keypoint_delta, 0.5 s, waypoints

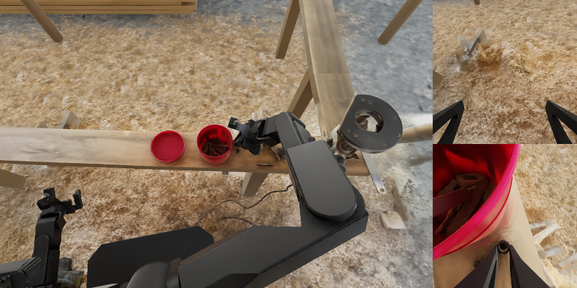R 55 713 329, -57 81 17, 28 0 96, 14. L -664 933 197, -24 56 79, 97 14 19, 99. Base. Camera 732, -2 91 41, 100 3 0

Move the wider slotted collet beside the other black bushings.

R513477493501499499496501486 L500500500 B500500500
